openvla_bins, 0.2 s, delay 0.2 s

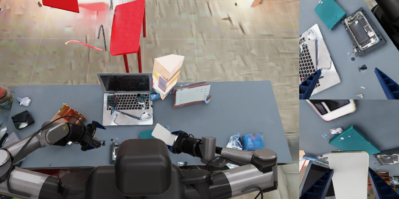R 109 226 1241, -57 -4 82, -49 82 -30, 67. L -271 208 1195, 56 27 79, -39 92 -4, 101. Camera 1351, 0 -39 -92

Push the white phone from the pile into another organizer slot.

104 118 118 149 94 114 66 156 121 109 122 167 111 254
